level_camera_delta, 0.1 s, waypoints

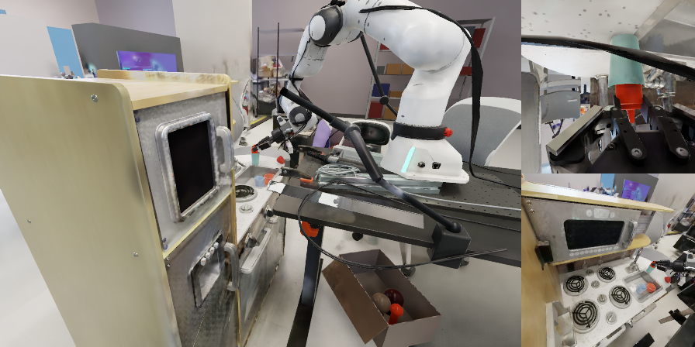R -29 379 1203, -86 51 -1, 0 -3 -100, 32. Camera 469, 0 40 92, 100 0 0

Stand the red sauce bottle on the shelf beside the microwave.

R507458494500500500468
